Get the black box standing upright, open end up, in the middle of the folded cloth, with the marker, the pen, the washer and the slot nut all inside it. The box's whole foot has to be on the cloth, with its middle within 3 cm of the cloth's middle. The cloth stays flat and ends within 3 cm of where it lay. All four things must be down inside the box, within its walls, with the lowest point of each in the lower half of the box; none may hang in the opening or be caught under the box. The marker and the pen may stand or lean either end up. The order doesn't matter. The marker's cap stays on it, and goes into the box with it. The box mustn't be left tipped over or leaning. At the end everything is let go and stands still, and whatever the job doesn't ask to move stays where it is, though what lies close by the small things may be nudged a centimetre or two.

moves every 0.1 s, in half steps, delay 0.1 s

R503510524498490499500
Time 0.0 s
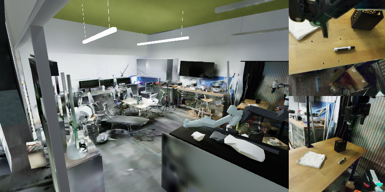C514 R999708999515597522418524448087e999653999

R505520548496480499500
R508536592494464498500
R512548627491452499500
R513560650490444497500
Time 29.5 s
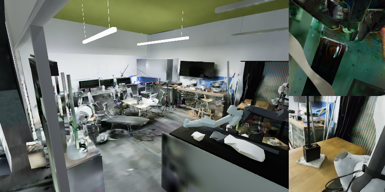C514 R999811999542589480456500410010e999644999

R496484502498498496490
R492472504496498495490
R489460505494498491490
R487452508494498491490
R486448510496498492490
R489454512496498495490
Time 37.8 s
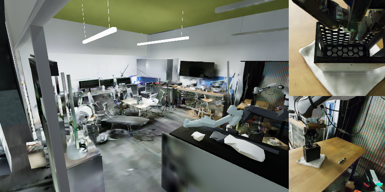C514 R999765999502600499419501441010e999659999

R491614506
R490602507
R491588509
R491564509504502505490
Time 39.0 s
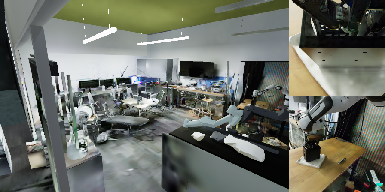C514 R999785999501600498419500441010e999665999

R499512504
R500506503
hold
hold
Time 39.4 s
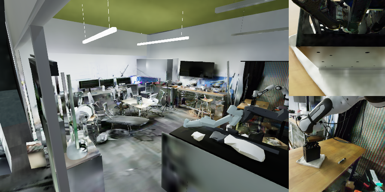C514 R999787999500600500419500441010e999665999

hold
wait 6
R501496498500500500514
R501496498500500500511
R501496498500500500511
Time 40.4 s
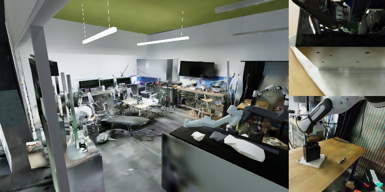C514 R999787999500600500419500441018e999665999

hold
hold
hold
hold
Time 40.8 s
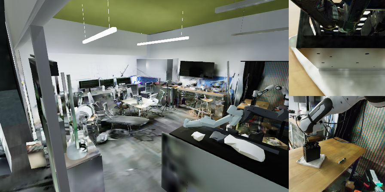C514 R999786999500600500419500441020e999665999

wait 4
R501484498
R501466498
R501432498
R502404497
R508368489
R510344483
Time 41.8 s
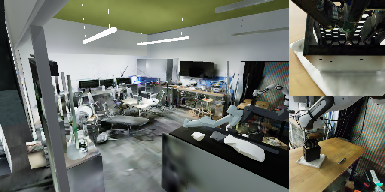C514 R999776999500600501419500441020e999661999

R530366441495492494500
R551400401491482491500
R571458366488474486500
R587500348487468483500
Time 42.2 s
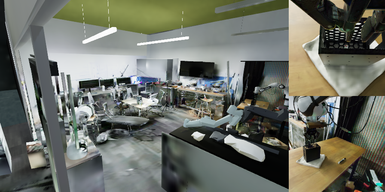C514 R999758999503600499422501438020e999653999

R595528344487468483500
R597536343489466485500
R598538346489468485500
R594536348489468487500
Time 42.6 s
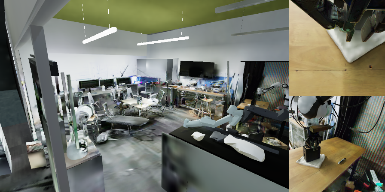C514 R999763999513599493431504428020e999647999

R592536352490466490500
R588536354490466490500
R582540355489466492500
R578544354487466493500
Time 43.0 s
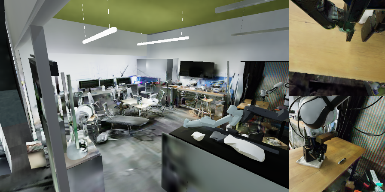C514 R999769999524597492443507418020e999643999

R573546353485468494500
R572548352485470494500
R568552354485470494500
R566554356483470496500
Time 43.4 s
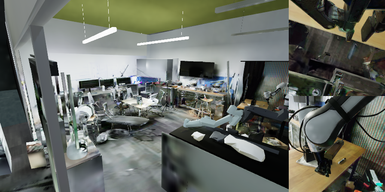C514 R999777999533594492457507410020e999641999

R566564360482468494500
R565574365480468493500
R555584389485478497500
R544596408487488501500
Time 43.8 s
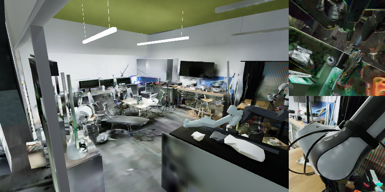C514 R999787999540591493472505404020e999641999

R526590440489496502500
R512582459489500502500
R497556473490504503500
R484534481493504503500
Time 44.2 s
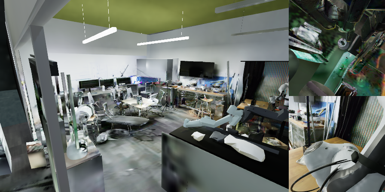C514 R999798999540591492476502403020e999642999

R478518486495504504500
R477510491496504502500
R477506491496504502500
R477506491
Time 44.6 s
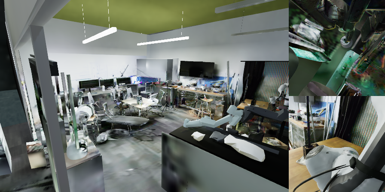C514 R999800999540591491476502403020e999643999

R479506492
R481504492
R487504493
R493502495
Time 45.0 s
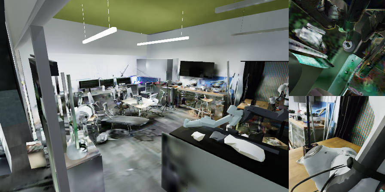C514 R999801999539591490475500403020e999644999

hold
hold
hold
hold
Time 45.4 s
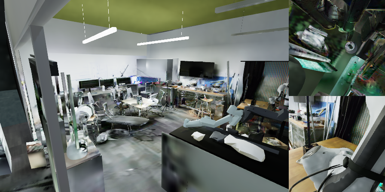C514 R999801999540591489474500404020e999644999

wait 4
R502496501
R502496501
R513510499501498506514
R522524496501498508514
R531540495503498512511
R536548494502498514500
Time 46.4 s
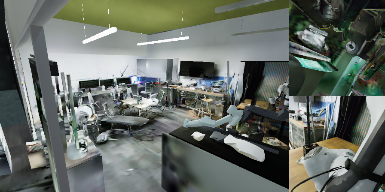C514 R999803999537592489474500403034e999644999

R536546494503500512500
R529544494502500511500
R522540494503500510500
R516534494503500507500
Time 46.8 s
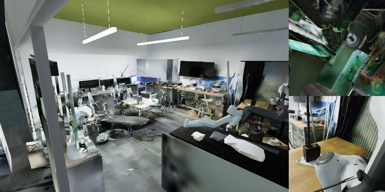C514 R999808999531594490474499403034e999644999

R513532495
R512530497504500505500
R510528500
R510524500
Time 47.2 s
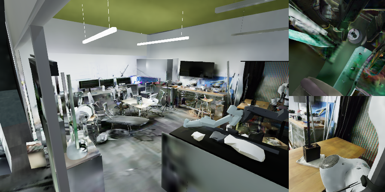C514 R999811999529595491474498403034e999645999

R510520500
R506518499
R506516499
R506516499
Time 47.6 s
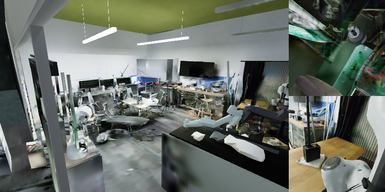C514 R999813999529595491474498403034e999646999

R506514499
R504514498
R504514498
R504516498
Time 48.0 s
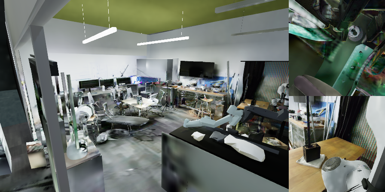C514 R999813999528595491474499403034e999646999

R504514498
R504510498
R503506500
hold
